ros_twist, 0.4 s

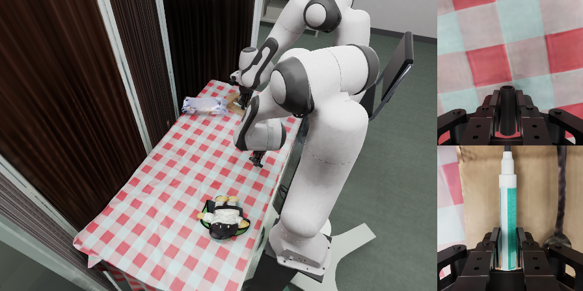R 447 -358 37, -2 2 -100, -22 -98 -2, 14. L 235 -19 38, 2 1 -100, -21 -98 -1, 13. Camera 66 684 934, 31 -59 -75, -89 -46 0

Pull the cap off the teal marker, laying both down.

right_twist: {linear: {x: 0.000, y: -0.001, z: 0.001}, angular: {x: 0.00, y: 0.00, z: 0.00}}
right_gripper: {position: 0.000}
left_twist: {linear: {x: 0.001, y: 0.001, z: -0.021}, angular: {x: 0.00, y: 0.00, z: 0.00}}
left_gripper: {position: 0.000}
